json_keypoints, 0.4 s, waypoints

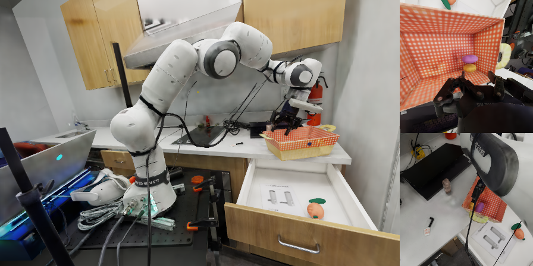R 575 283 297, -39 5 -92, -92 -7 39, 71. Camera 268 -541 573, -11 96 -27, 99 8 -13
{"arm": {"points": [621.7, 276.8, 407.6, 616.8, 286.0, 279.6, 532.8, 279.9, 315.0]}}

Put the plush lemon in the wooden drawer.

{"arm": {"points": [607.3, 286.1, 333.9, 603.9, 297.9, 206.2, 520.2, 288.6, 239.8]}}
